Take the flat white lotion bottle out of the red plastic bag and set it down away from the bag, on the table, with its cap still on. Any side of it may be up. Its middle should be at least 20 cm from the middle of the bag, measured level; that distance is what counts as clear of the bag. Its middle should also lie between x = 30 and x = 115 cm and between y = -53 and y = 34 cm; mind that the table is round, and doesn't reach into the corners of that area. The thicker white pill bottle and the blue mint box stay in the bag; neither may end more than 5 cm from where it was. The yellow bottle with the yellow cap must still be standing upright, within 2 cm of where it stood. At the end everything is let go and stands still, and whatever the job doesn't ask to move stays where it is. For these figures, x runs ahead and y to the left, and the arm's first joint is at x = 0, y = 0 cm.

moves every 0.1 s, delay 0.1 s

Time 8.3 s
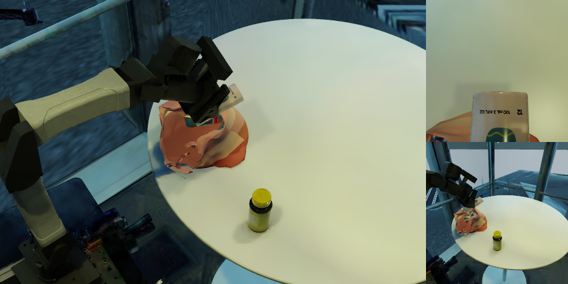C549 R499727467564562546545519413041

R525490499499501499490
R530488499
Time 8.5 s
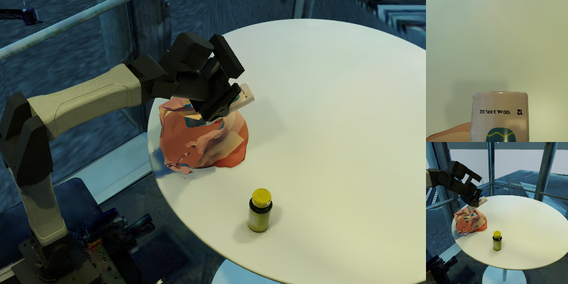C549 R502727467564563544544518412041

R540485500500501497490
R528490498
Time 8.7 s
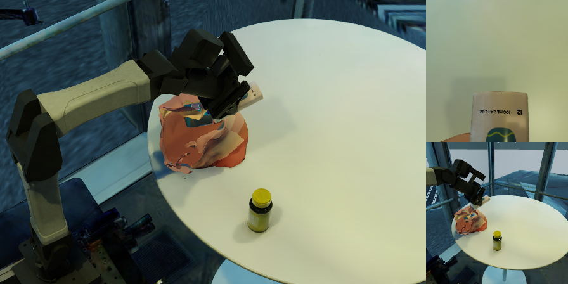C549 R510725467566562543542518411041

R526496498499500499490
R530499498499500500490
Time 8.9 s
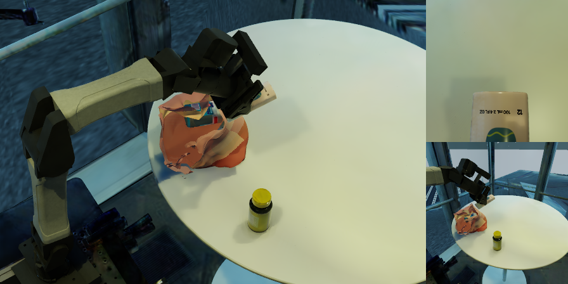C549 R514725467566562542541517410041

R539500498499501500490
R527501497
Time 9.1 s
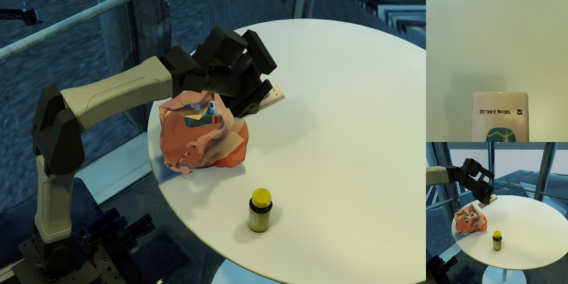C549 R521726467567563540539517409041

R526504496499499501490
R528505496499499501490
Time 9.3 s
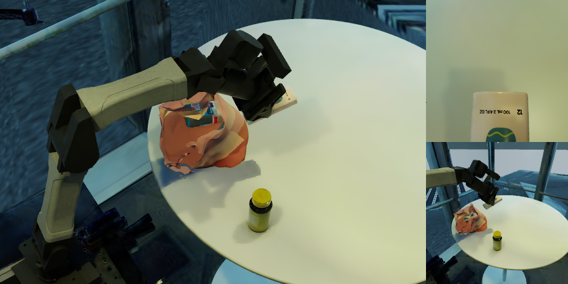C549 R525728466566565538537516409041

R536507495499500500490
R525508494
